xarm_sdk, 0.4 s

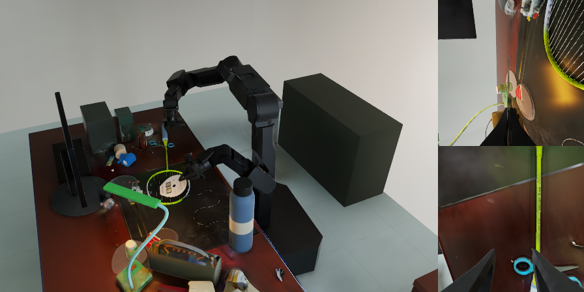R 462 -112 102, 5 34 -94, 98 -17 -1, 40. L 512 271 127, 91 24 -35, -34 -9 -94, 1. Base. Camera 782 1642 1252, -25 -79 -56, -95 31 0
right.set_servo_cartesian([462.1, -112.5, 102.0, -179.3, -20.3, 79.8])
right.set_gripper_position(340)
left.set_servo_cartesian([511.7, 271.0, 127.3, -110.5, 0.0, -75.2])
left.set_gripper_position(9)
base.move(0.0, 0.0, 0.0)

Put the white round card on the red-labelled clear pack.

right.set_servo_cartesian([462.1, -112.7, 102.0, -179.3, -20.3, 79.7])
right.set_gripper_position(349)
left.set_servo_cartesian([511.6, 271.0, 127.1, -110.6, 0.1, -75.2])
left.set_gripper_position(0)
base.move(16.4, -10.8, 0.0)
